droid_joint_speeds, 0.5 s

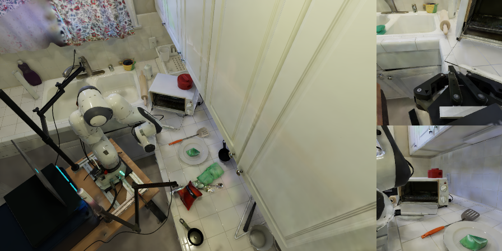R joints -3 -3 -13 -167 96 121 19, 368 86 34, 46 76 -45, 85 -52 -2, 0. Camera -72 -787 1290, 42 42 -81, 70 -71 0

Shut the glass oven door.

[0.03, 0.01, 0.04, 0.01, 0.06, 0.02, 0.00, 1.00]
